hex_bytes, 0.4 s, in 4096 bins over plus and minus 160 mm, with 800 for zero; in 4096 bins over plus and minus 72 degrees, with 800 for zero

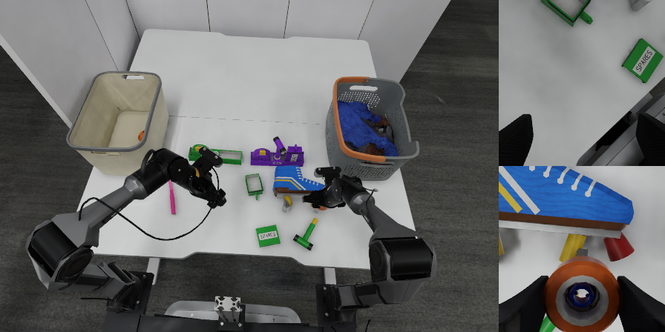R 268 880 381, -1 97 24, 100 0 7, 54. L -89 761 353, 34 93 12, 72 -18 -67, 80. Camera 973, 2 86 51, 100 -2 0

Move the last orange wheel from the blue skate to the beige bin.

84E5CE6D68D584C8729428D890686C6987C7437378
